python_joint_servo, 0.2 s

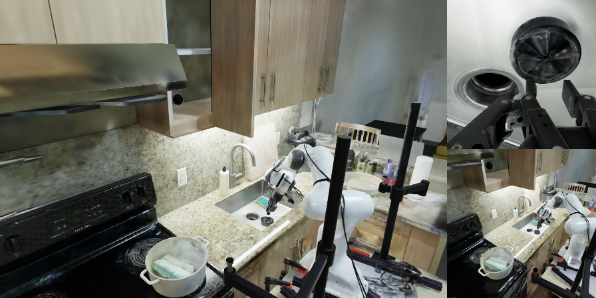R joints -46 68 8 -77 28 141 -108, 575 -397 -77, 26 28 -92, -68 73 3, 32. Camera -334 938 977, 66 -66 -36, -71 -71 0
arm.servo_j([-0.799, 1.187, 0.140, -1.341, 0.490, 2.469, -1.884])
arm.gripper.move(0.032)

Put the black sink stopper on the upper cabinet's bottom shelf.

arm.servo_j([-0.763, 1.284, 0.115, -1.222, 0.527, 2.543, -1.740])
